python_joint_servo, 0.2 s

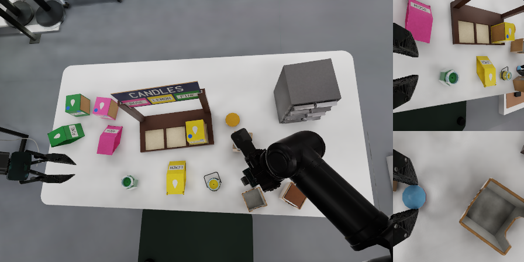R joints -60 -56 74 -96 -109 75 -39, 355 -274 15, 0 0 -100, 50 -86 0, 38. L joints 61 89 43 -105 35 -2 -61, 348 317 157, 2 -64 -77, -100 -4 0, 30. Camera 305 -201 861, 24 16 -96, 4 -99 -15
right.servo_j([-1.046, -0.973, 1.292, -1.671, -1.905, 1.305, -0.681])
right.gripper.move(0.038)
left.servo_j([1.068, 1.548, 0.746, -1.835, 0.616, -0.034, -1.071])
left.gripper.move(0.030)

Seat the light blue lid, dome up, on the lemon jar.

right.servo_j([-1.049, -0.973, 1.291, -1.670, -1.906, 1.307, -0.681])
right.gripper.move(0.000)
